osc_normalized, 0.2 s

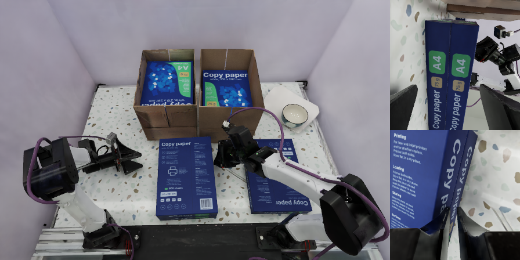R 265 -73 78, 45 50 -74, 28 -87 -42, 12. L 278 240 66, 41 -89 -20, 10 -18 98, 87. Camera -80 -1 851, 54 1 -84, 0 -100 -2

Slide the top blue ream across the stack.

[0.007, 0.049, 0.039, 0.051, -0.025, 0.024, 0.71, 0.000, 0.000, 0.000, 0.000, 0.000, 0.000, -0.99]
